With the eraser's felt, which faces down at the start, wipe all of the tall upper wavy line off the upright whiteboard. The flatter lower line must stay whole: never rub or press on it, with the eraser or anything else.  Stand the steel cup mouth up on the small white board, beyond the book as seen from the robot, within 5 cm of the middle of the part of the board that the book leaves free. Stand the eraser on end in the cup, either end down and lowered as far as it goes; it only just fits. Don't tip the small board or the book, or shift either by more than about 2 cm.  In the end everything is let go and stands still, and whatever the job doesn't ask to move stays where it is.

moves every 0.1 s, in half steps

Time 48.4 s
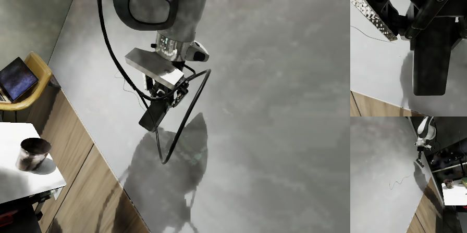C515 R508537379525587542408508537049e400448287

R425606438480444517490e499500496
R417602439486442518490e499500496
R409596442491440519490e501500496
R403590445497438521490e501500496
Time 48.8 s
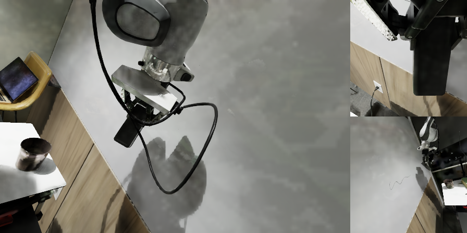C515 R499551371508593537401503514049e401448288

R398582450503438522490e501500494
R395572454509438521490e501500496
R392564461515440522490e501500494
R392554465519442522490e499500494
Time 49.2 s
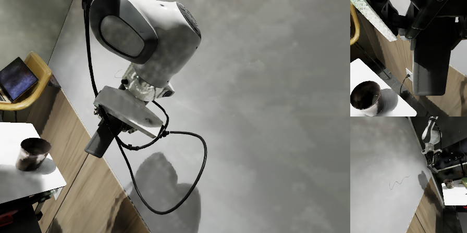C515 R484564362484592535402490481049e401448289

R393544470525444519490e499500494
R396534476529446518490e499500494
R399526482532450516490e499500494
R403518487536454515490e499500494
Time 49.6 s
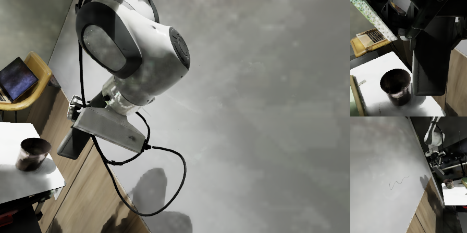C515 R470571357466586538412484456049e402448289

R410510492538458513490e499500494
R417504495538464511490e499500494
R425500498538468511490e499500492
R434496501538472509490e499500492
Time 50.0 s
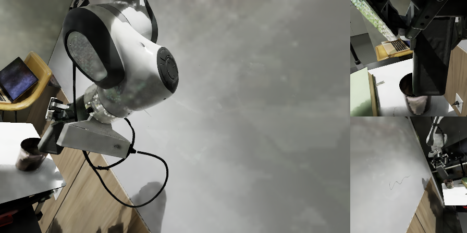C515 R459573355453578542422487439049e403448290

R442492504535478507490e499500492
R450490507531482506490e497500492
R459490508527486504490e495500493
R469490508523490503490e495500491
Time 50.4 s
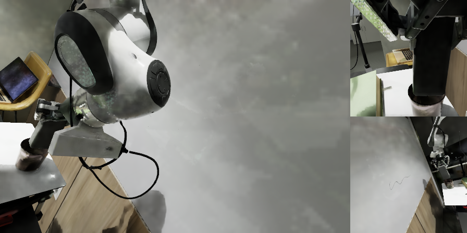C515 R453573355447572545428491431049e403448290

R477490507516494502490e495500491
R483490506514498500490
R487490508512498500490
R487490508512498500490
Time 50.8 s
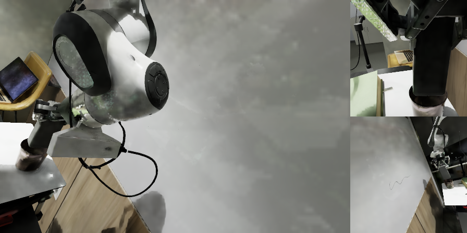C515 R453573355447571546430492429049e403448290

R487490508512500500490
R487492506510500501490
R490492503508500501490
R494492501
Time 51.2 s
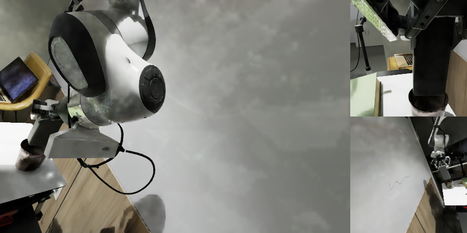C515 R451572356446569548430495429049e403448290

R498492500
R498494500
R498496502
hold
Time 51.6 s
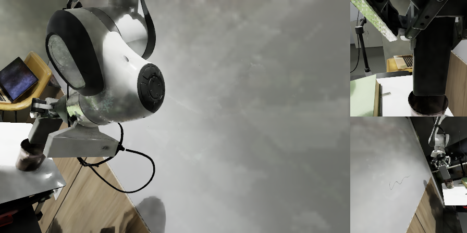C515 R451571356446568549430496429049e403448289

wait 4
R502510500
R500518500
R500534502
R500550502
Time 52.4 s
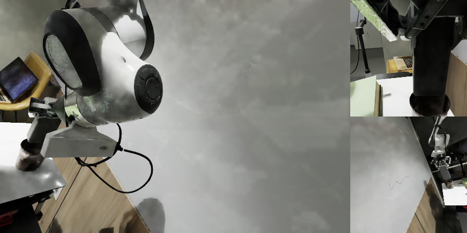C515 R450572356446568550430496429049e402448289

R504568501
R506580499
R508590499494498499490
R508596497494498497490
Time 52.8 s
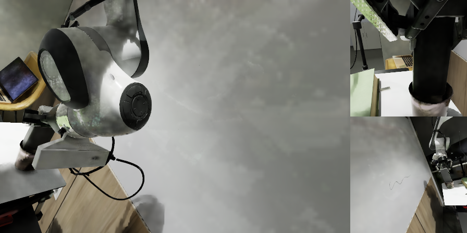C515 R449580356446567551429496430049e407449295

R502590500494498497490
R496582501495496497490
R482560504495496497490
R475544508495496497490
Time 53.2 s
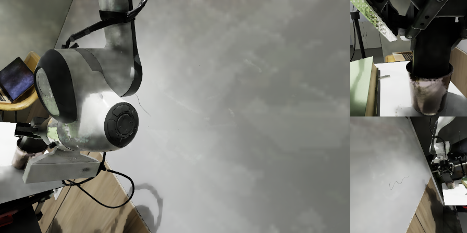C515 R447589357445567550429495430049e413450303

R479530507495496497490
R477520509497498494490
R479518507497498494490
R479514507
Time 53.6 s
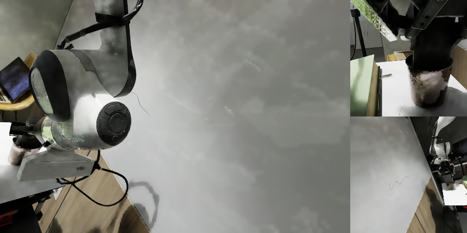C515 R444591358445567549429494429049e412451304

R479512507
R481512507
R480514505
R484514504
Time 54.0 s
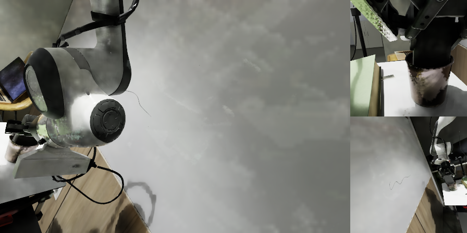C515 R441592359445567549429494429049e412450304

R490516501
R494516501
R498514500
R500514500
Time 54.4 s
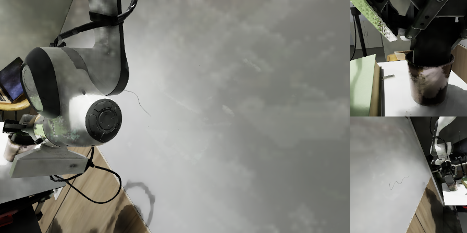C515 R440592359445567550429494430049e412450304

R500514500
R500514500
R500514500
R500512500
R500510500
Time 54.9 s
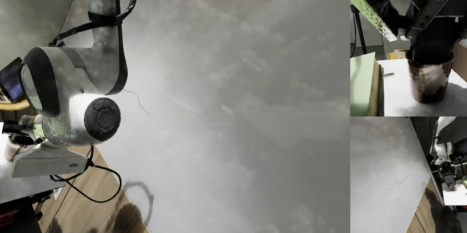C515 R440593359446568549430495429049e412450304

R502506498
R502504498
R502504498
R502504498
R502504498
R502504498
R502504498
R502504498
R502504498
R502504498
R502504498500500500533
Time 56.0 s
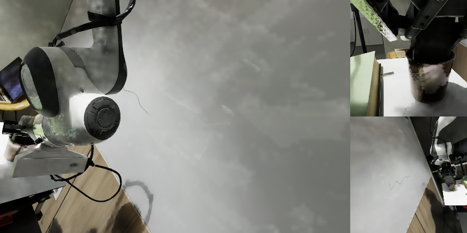C515 R440593359446568549430495429049e412450304

R502502498500500500533
R500502500498500500533
R498496502500500502525
R500480502500500502516
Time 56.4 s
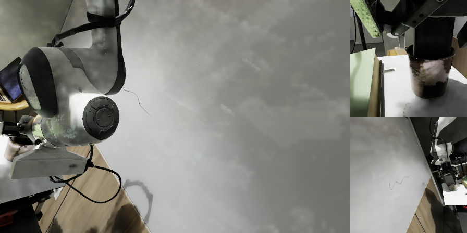C515 R440595359447570548430495429080e411450304

R504466499502500502506
R511436492
R518408485
R526384480
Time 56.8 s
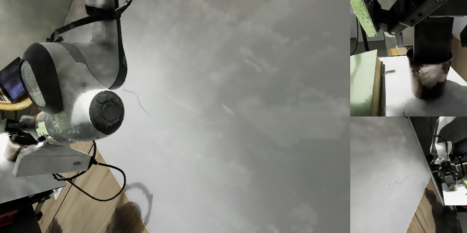C515 R441592358447571547431496428082e410450302

R526368480505504505500
R520378481505504507500
R512396482503504508500
R502428484501502508500
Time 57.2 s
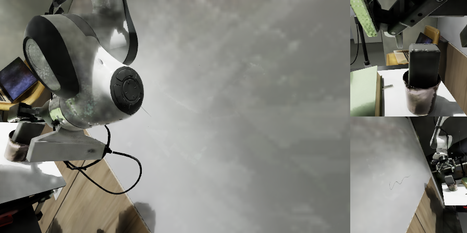C515 R446578356449570549429498429082e402448289

R496452486499500508500
R492468487499500508500
R492474487497498508500
R492476487497498508500
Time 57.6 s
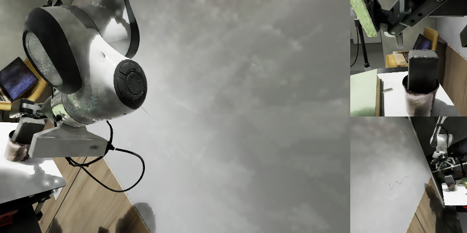C515 R446576356449570549429498429082e400448287

R492476487497500508500
R497476490499500506500
R499480494
R500486498
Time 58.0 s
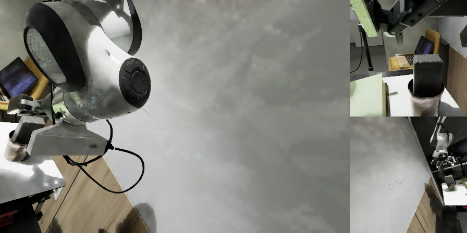C515 R445573354446569548430495429082e400448285

R500494500
hold
R500504500
R500504500
R500504500
R500504500
R500504500
R500504500
R500504500
R500504500
R500504500
R500504500
R500504502
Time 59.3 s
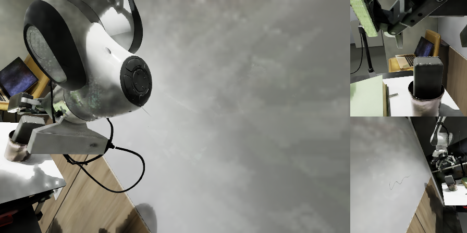C515 R445572354446569549430495429082e399448285

hold
hold
hold
hold
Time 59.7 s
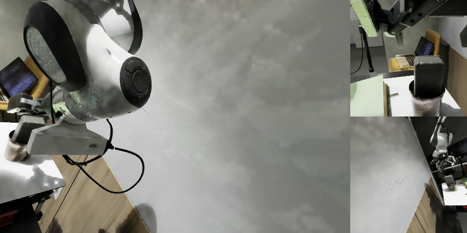C515 R445573354446569548430495429082e399448285

hold
hold
hold
hold
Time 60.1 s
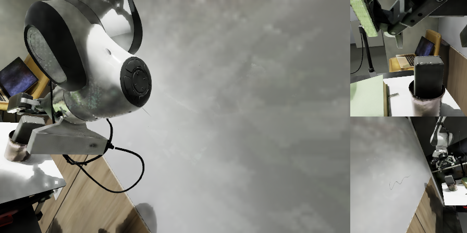C515 R445573354446569548430495429082e399448285

done
